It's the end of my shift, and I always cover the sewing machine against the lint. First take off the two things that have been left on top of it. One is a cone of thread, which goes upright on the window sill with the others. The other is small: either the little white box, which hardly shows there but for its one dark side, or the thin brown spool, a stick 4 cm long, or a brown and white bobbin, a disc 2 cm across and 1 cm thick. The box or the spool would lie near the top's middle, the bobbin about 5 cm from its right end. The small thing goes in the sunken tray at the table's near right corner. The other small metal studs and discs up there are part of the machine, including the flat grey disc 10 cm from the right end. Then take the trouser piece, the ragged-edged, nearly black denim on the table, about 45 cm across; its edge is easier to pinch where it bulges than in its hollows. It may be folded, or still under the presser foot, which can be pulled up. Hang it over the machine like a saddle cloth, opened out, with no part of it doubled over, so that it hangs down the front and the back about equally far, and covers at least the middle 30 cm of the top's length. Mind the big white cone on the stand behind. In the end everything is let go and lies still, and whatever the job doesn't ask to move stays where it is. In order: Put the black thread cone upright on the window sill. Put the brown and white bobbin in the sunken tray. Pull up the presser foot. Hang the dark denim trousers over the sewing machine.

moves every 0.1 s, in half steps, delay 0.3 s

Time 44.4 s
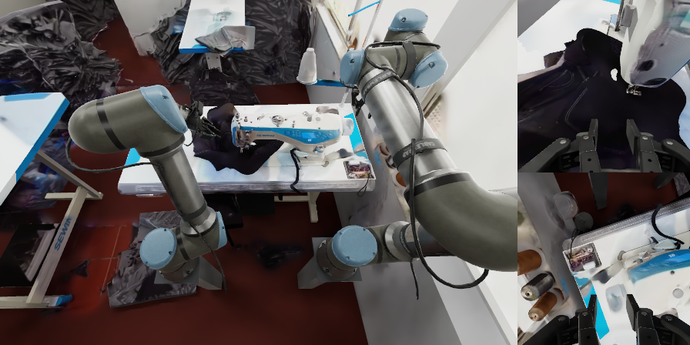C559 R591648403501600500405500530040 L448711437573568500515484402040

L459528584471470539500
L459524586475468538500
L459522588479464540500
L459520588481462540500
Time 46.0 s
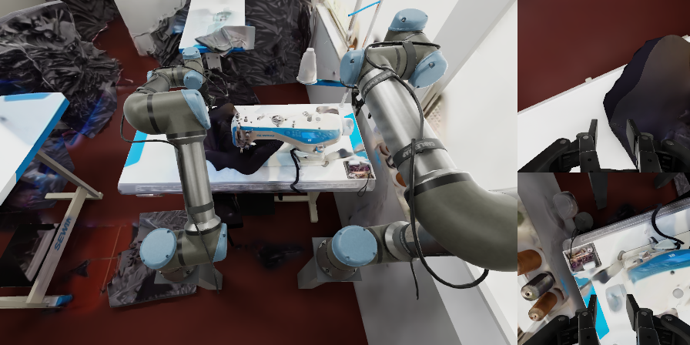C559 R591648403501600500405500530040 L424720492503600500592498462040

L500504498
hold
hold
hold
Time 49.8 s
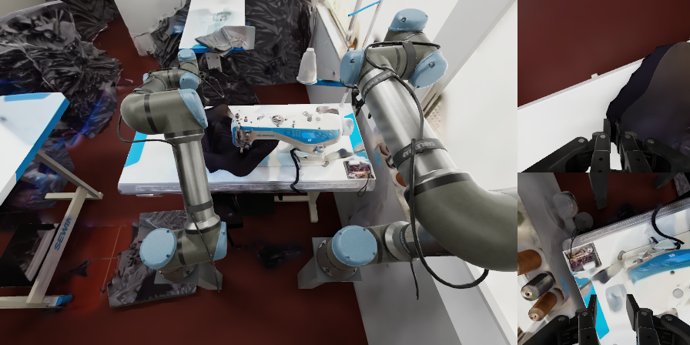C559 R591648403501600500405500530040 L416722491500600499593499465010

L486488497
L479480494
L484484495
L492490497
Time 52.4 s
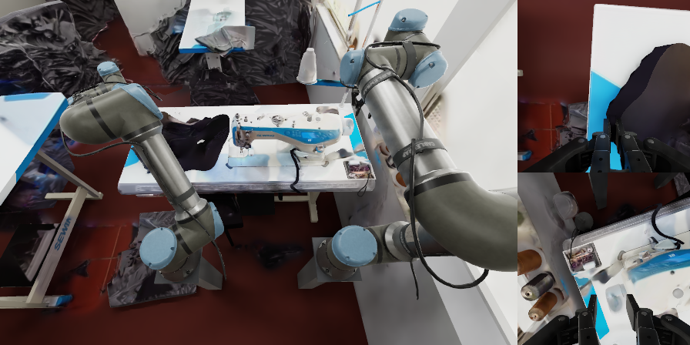C559 R591648403501600500405500530040 L338720466500600500600500509010

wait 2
R481500514498500502500
R428498546499496506500
R347498589499488512500
R261502619497482516500
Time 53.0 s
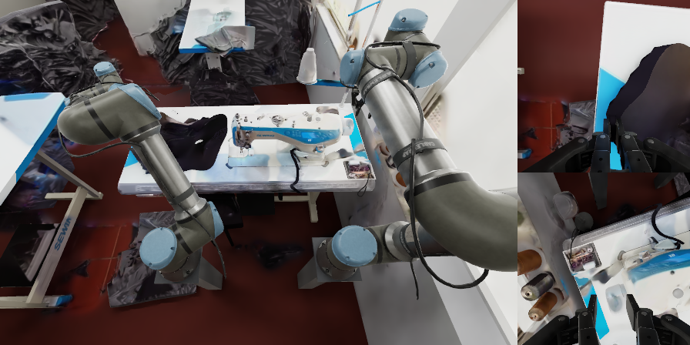C559 R590648403500600500405500530040 L336719465500600500600500510010

R187510619496478520500
R277510573495486512500
R245516548493482513500
R191526521489480515500
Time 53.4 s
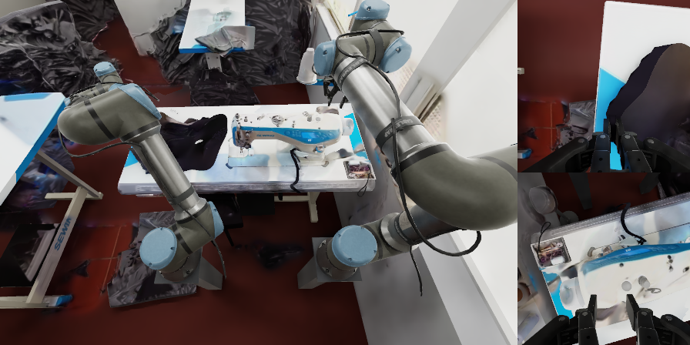C559 R568647416494600499403495525040 L336720465500600500600500510010

R224524514491482513500
R233532477489484511500
R218538446487482509500
R249534449489484509500
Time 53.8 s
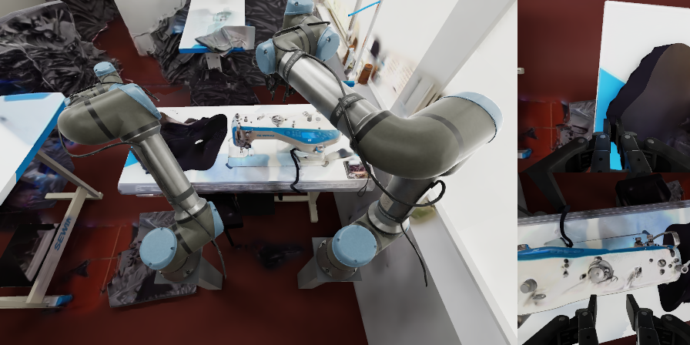C559 R516650428485599493402486513040 L336720465500600500600500510010

R298534435491488507500
R330530432492490505500
R327530425490488505500
R425514466496494502500
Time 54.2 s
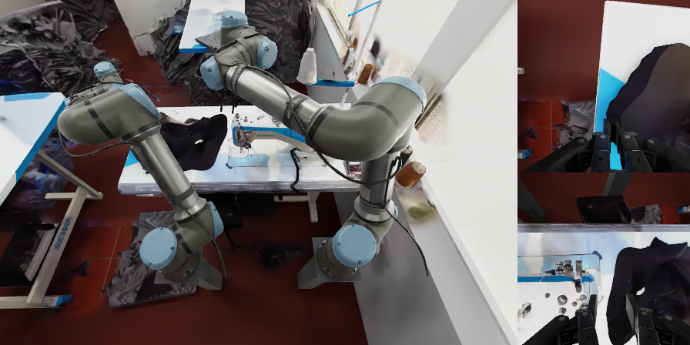C559 R464657421480597483402480504040 L336720465500600500600500510010

R481506492
hold
hold
hold
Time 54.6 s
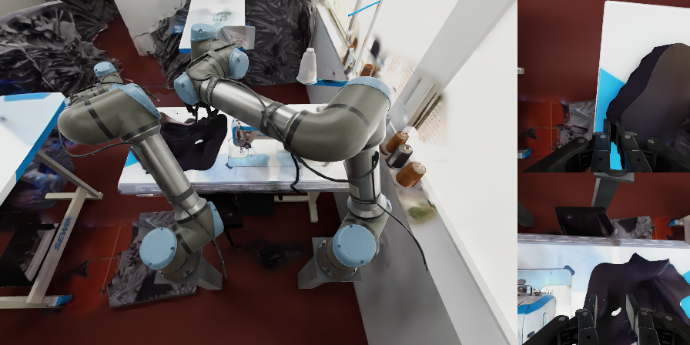C559 R441661411479595478402478499040 L336720465500600500600500510010

hold
R497536512501506494500
R494626543508518479500
R496736575517532464500
R511800585524540456500
R513702553516528471500
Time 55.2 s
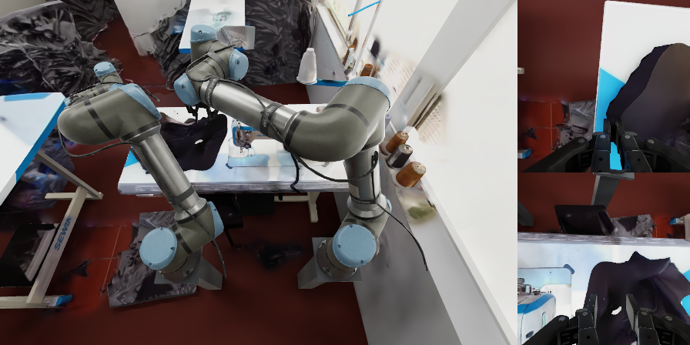C559 R441665413480596480402480501040 L336720465500600500600500510010

R522670540516524475500
R518620527513516483500
R516600521511512487500
R504526504
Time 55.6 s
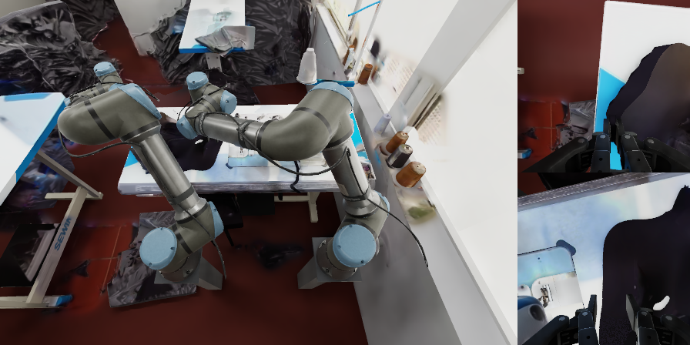C559 R442707425499600494402500520040 L336720465500600500600500510010

hold
hold
hold
hold
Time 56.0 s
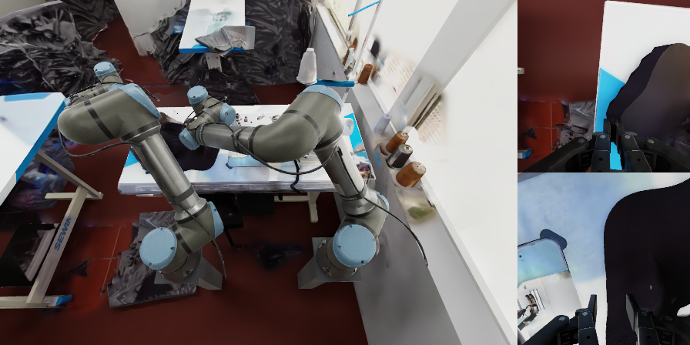C559 R444720428505600499404505526040 L336720465500600500600500510010

R502512500
R504524498
R506532497
R506528497500498498500
R504522500
R502518500
R500516500
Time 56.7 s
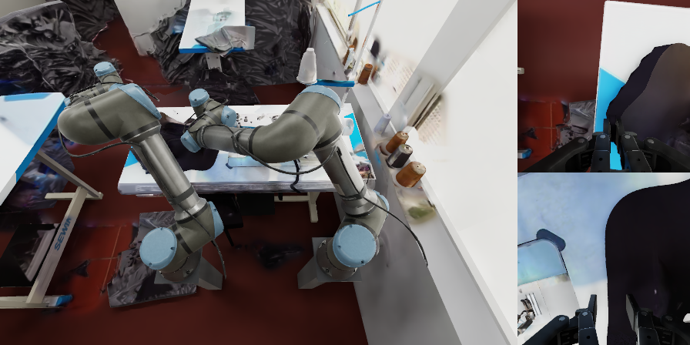C559 R445724427505600499404505526040 L336720465500600500600500510010

R502514500
R502510500500500500460
R502508498500500500460
R502506498498500500461
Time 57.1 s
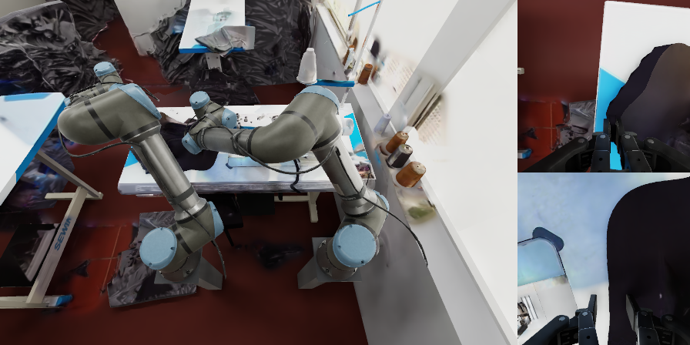C559 R445726427505600499403506525040 L336720465500600500600500510010

R506508497498500498476
R506504497498500498486
R504506498498500498491
R504500498500500498491
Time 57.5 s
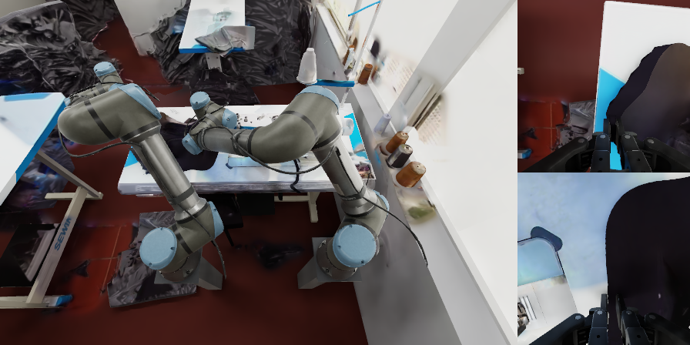C559 R445726427505600499403505525012 L336720465500600500600500510010

R502500500500500500491
hold
hold
hold
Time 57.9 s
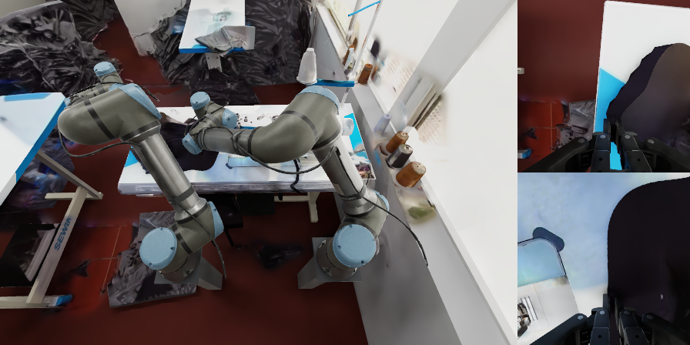C559 R445727427505600499403506525010 L336720465500600500600500510010

hold
R500488500
R500476500
R498456502
R494444505
R494460505
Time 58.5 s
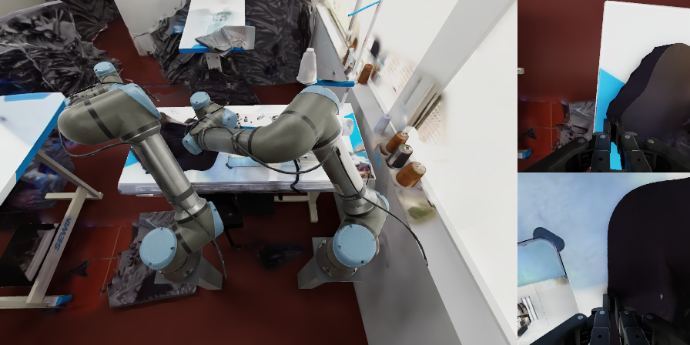C559 R445726427505600499403505525010 L336720465500600500600500510010

R496482502
hold
R498500500
R500500500
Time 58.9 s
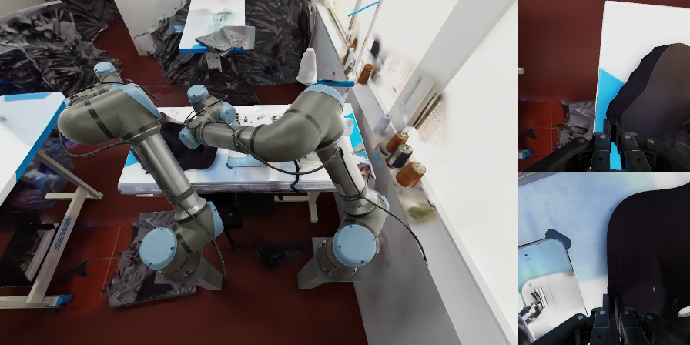C559 R445719427506600499403506525010 L337720465500600500600500510010

hold
hold
hold
hold
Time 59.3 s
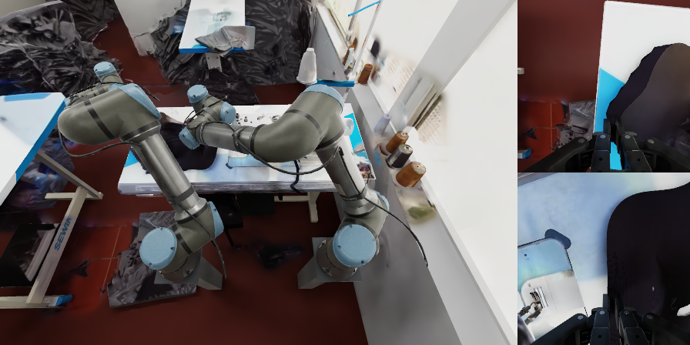C559 R445719427505600499403506525010 L336720465500600500600500510010

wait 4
R497476506 L506474501
R493452513500500504490 L510448505
R490410523501500508490 L517406515
R495390531503500512490 L518382523502500498490
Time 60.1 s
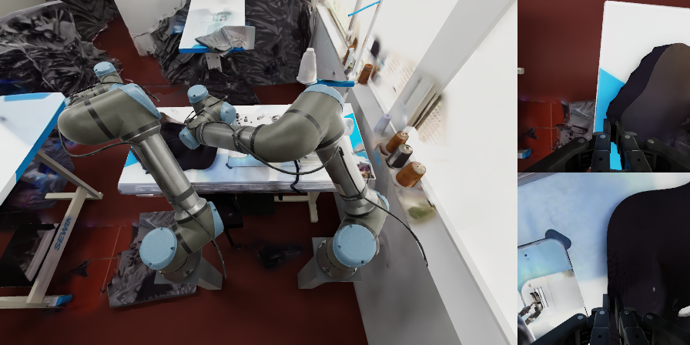C559 R445719427505600499403506525010 L337719465500600499600500510010

R499374534503500514490 L516368527501500494490
R503376532501500516490 L512370527501500488490
R508376527499500516490 L514372525501500486490
R514376523499500516490 L518376523501500486490
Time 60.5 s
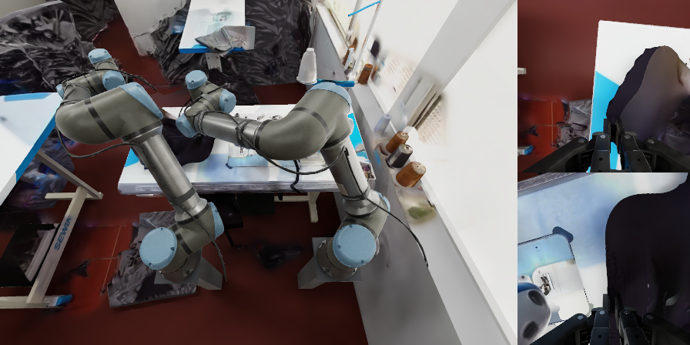C559 R443706430501600499403501525010 L339707467501600499600499510010

R525376514501500512490 L527378512501500490490
R533376509501500508490 L535376507501500492490
R548382498 L550382496
R560388493500500500491 L557382491500500500490
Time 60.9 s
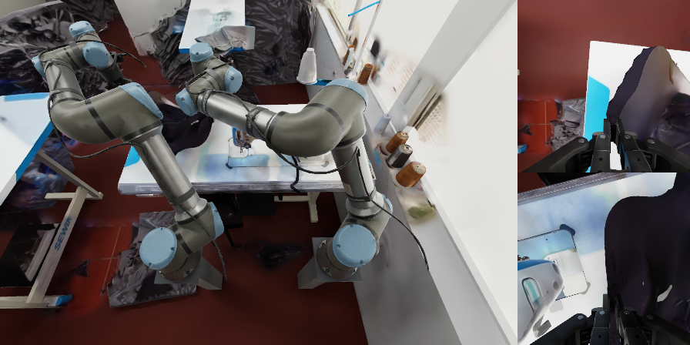C559 R445681436490600500404491525010 L342681472510600500599490510010

R577402483500500496490 L577400479500500504490
R587410480499500494491 L588406474501500506490
R598422475499498494490 L600420469501498506490
R604430471501498494490 L602426469501498508490
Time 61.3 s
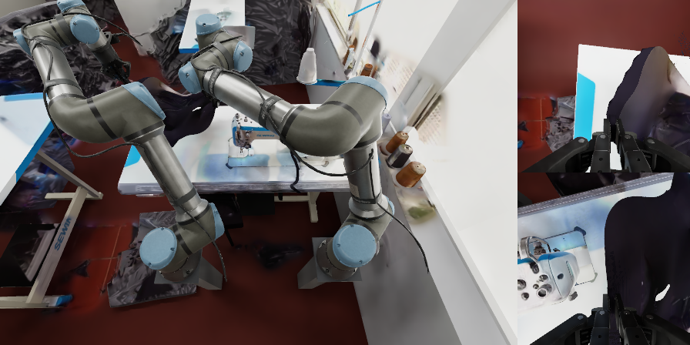C559 R454660435488599500404489525010 L351660471512599500599488510010

R608436471501498494490 L606430467501498508490
R608436471501500492490 L606430467501500508490
R608436471499498492490 L606430467501500506490
R606436471499498492490 L603430465501500506490
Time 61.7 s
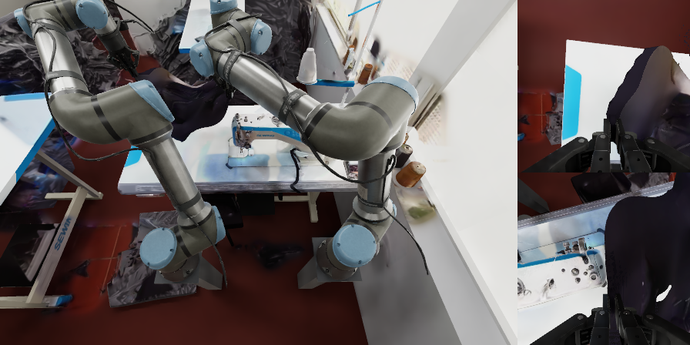C559 R471645430492600500403492524010 L368646466508600500599492511010

R578454479 L576448473
R549472488 L549466484500498504490
R530484493 L529482491
R529484491500500498490 L529480489
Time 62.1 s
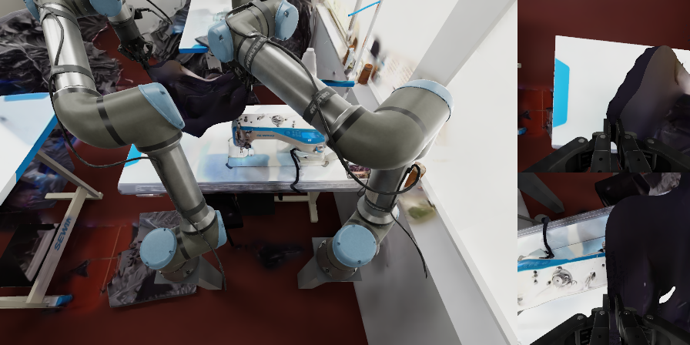C559 R490633425496600500403497523010 L386634461504600500599496511010

R529486491 L529478489
R529486491 L529478489500500502490
R532486493500500496490 L529478491
R528486494 L525482492
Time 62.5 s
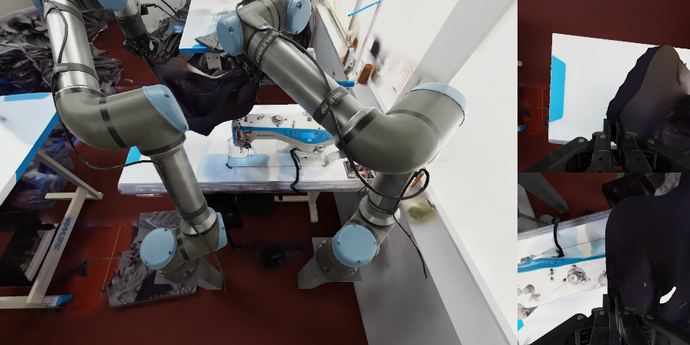C559 R496629423497600500403497523010 L393631459503600500599497512010

R528490496 L527484492
R530492495 L529488491
R534494495 L533490489500500502490
R534496493 L533492491
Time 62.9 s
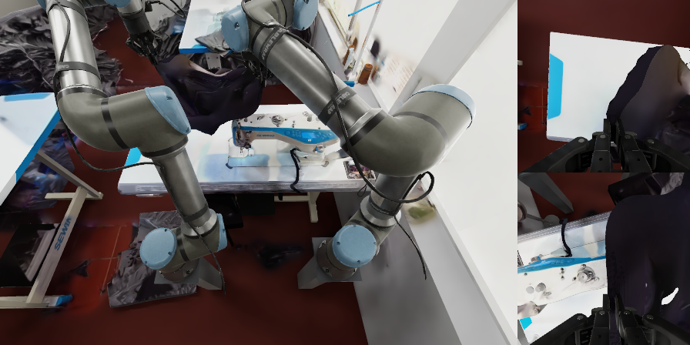C559 R501627422499600500403499523010 L397628457502600500599498512010

R534496493 L533490491
R534496493 L533490491
R534494493500500498490 L533490489
R532494493 L531492489500500502490
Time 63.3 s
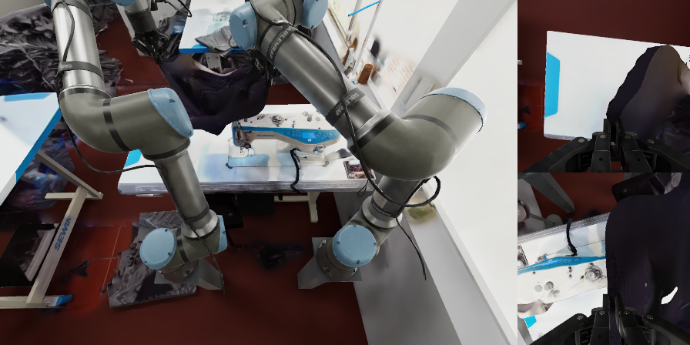C559 R506625421499600500403499523010 L403627456501600500599499512010

R532500495 L531496491
R534506497 L534500493
R534508497 L534502493
R534508497 L534502493
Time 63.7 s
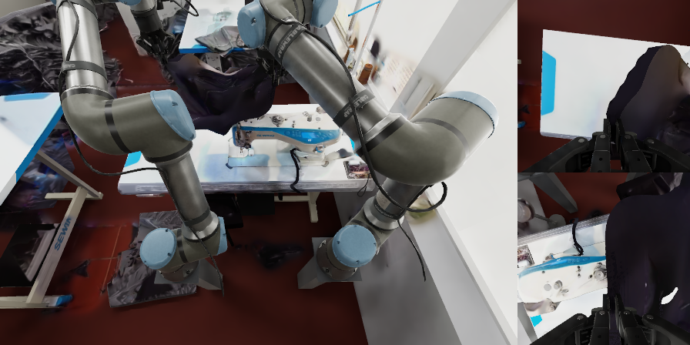C559 R512624419499600500403499523010 L408625455501600500599499512010

R534508495 L534502493
R534508497 L534504493
R534506495 L534504493
R532506497 L532502493
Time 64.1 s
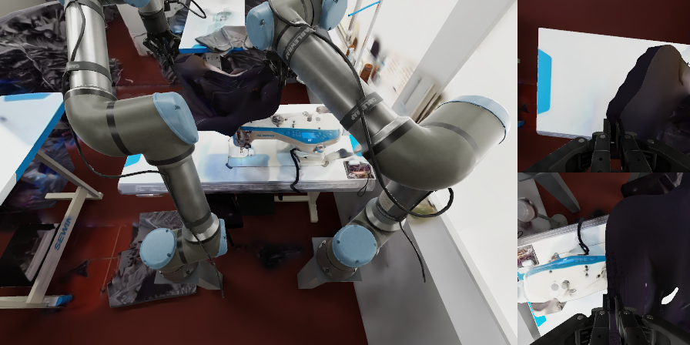C559 R518625419500600500403499523010 L414626454500600500599500512010

R532508497 L532502493
R532508497 L532504493
R532510497 L534506493
R534510497 L534504493
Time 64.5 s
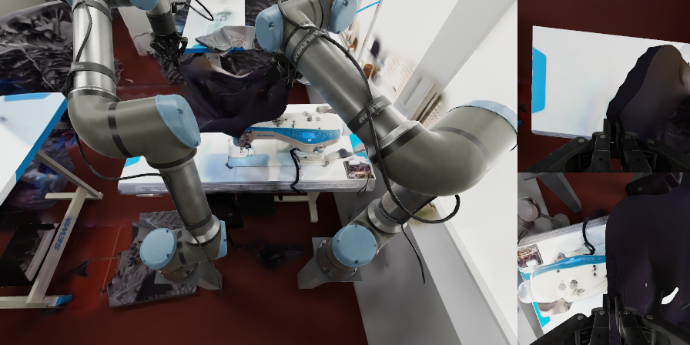C559 R523626418500600500403499523010 L420627453500600500599500512010

R534510497 L534504493
R534508495 L534504493
R532508495 L534506495
R530508497 L532504495
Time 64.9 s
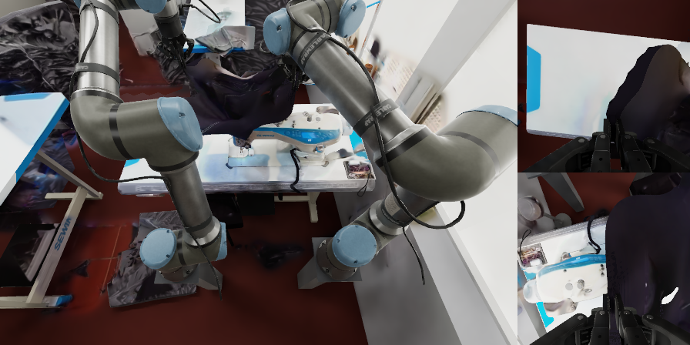C559 R529628417500600500403500523010 L425629452500600500599500512010

R530510497 L530504493
R530510497 L532504493
R532510497 L534506493
R534508497 L534506493
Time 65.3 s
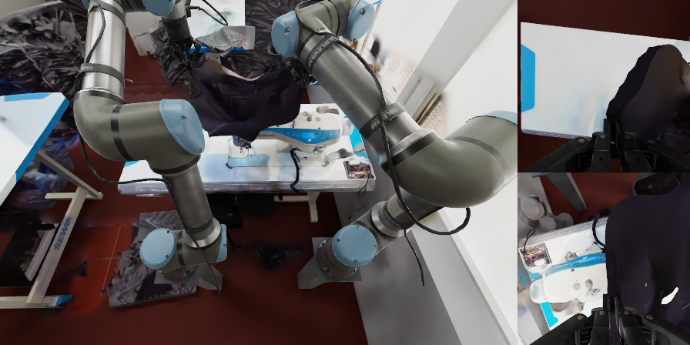C559 R535629416500600500403500523010 L431630451500600500599500512010

R534510497 L534504493
R534510495 L534504493
R532510497 L534504493
R530508495 L530506493
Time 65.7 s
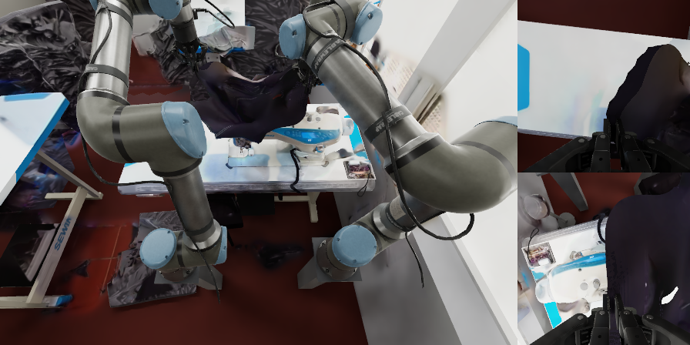C559 R540630416500600500403500523010 L436632451500600500599500512010

R530508497 L530504493
R530510495 L532506493
R532510497 L534506493
R532510497 L534506493
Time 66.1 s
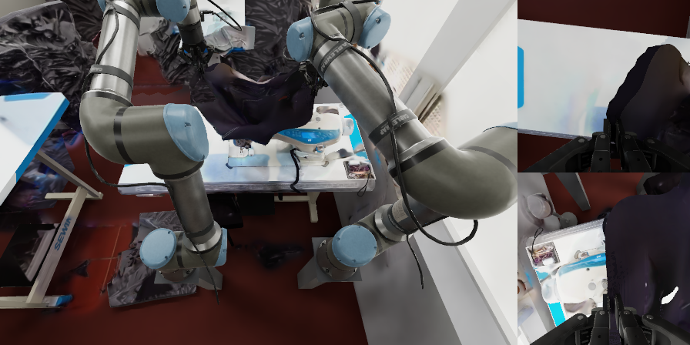C559 R546632415500600500403500523010 L442633450500600500599500512010

R534510497 L532506493
R534512497 L532506493
R534512495 L532506493
R528510498 L530504493
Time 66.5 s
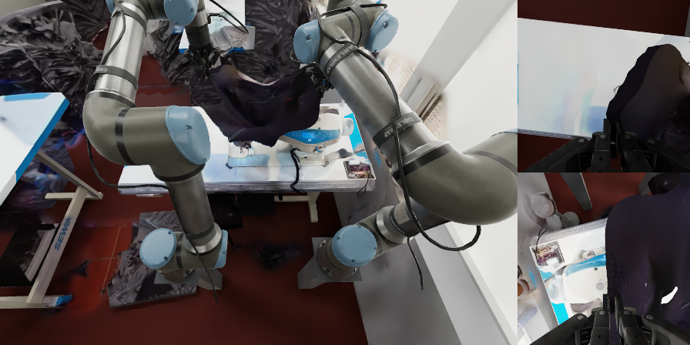C559 R551633414500600500403500523010 L447635449500600500599500512010

R528512496 L530508493
R528514498 L528510496
R530518495 L530514495
R530516497 L530514495
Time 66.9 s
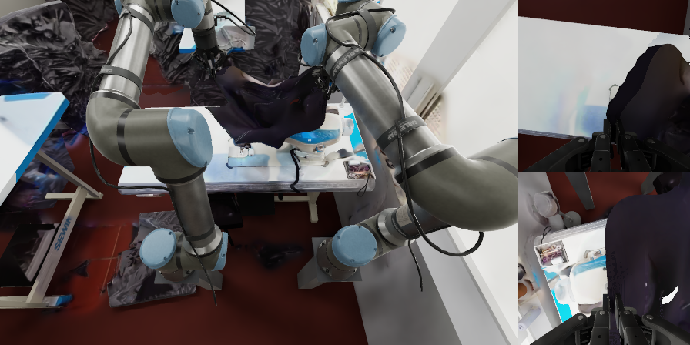C559 R557635413500600500403500523010 L453636448500600500599500512010

R530518497 L530516493
R530516497 L530516493
R530518495 L530516493
R526514496 L526512494
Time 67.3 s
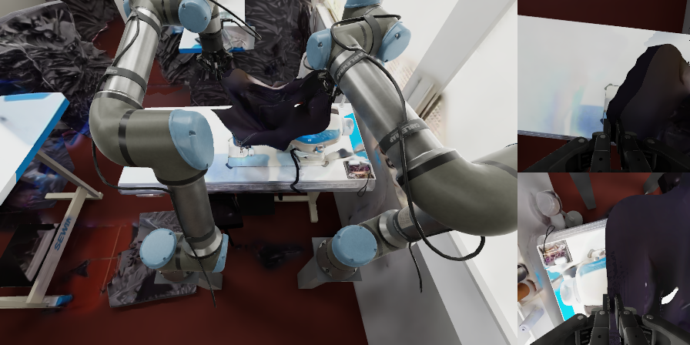C559 R561638413500600500403500523010 L457639447500600500599500512010

R522520498 L520518496
R516526499 L514524497
R516532499 L514530497
R516530499 L514528497
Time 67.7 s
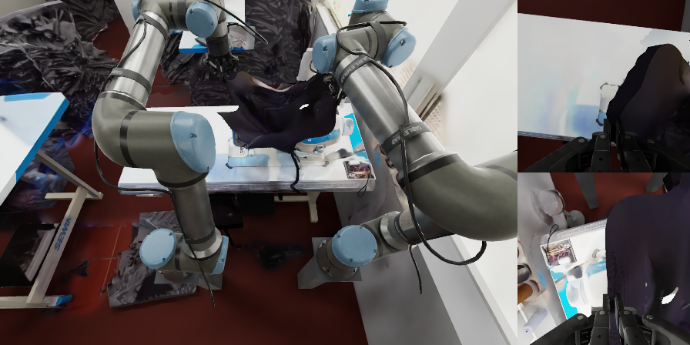C559 R566640412500600500403500523010 L462641447500600500599500512010

R518530498 L516526497
R518530498 L516526497
R518530496 L516528497
R516526499 L514526497
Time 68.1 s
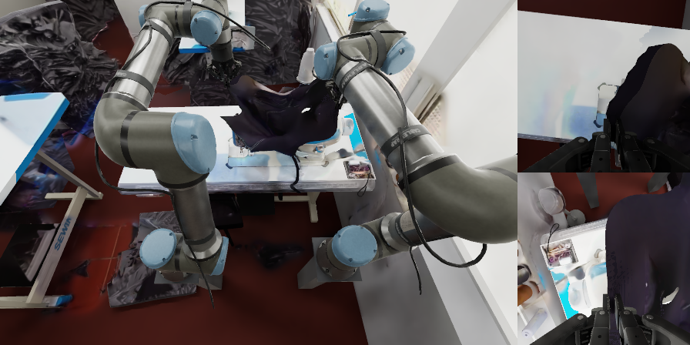C559 R569645412500600500403499523010 L464646446500600500599500512010

R512528499 L508526497
R508532499 L504530498
R504536498 L500532498
R504534498 L500532500
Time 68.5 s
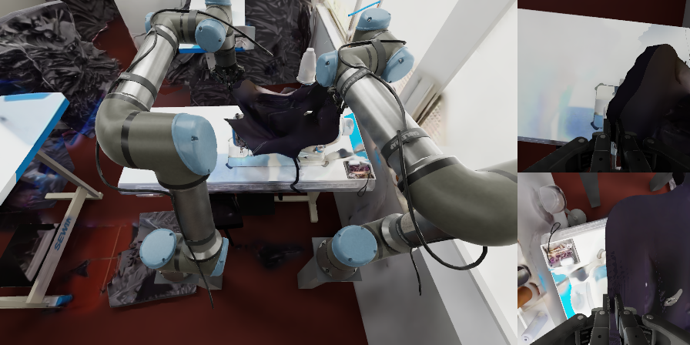C559 R572651411500600500403500523010 L467652446500600500599500512010

R506534499 L500532500
R506534499 L500532500
R506536499 L500534498
R504530500 L502530498
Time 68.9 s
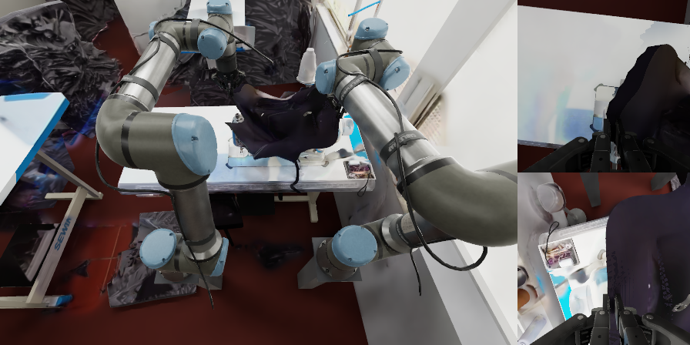C559 R573656411500600500403499523010 L467657446500600500599500512010

R502524500 L502522498
R500516500 L502516500
R500510500498498498535 L502508498498500500535
R500506500498498498535 L502506498498500500535
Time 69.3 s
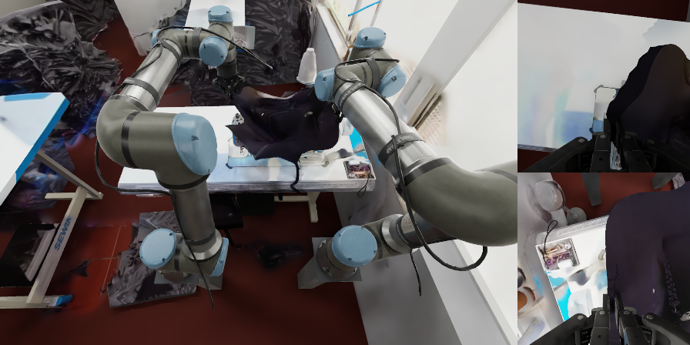C559 R574662411500600501403499523010 L467663446500600500599500512010

R500504500498498498535 L502502498500500500535
R500502502500500500526 L502500500500500500523
R500502502500500500513 L502500498500500500511
L502496498
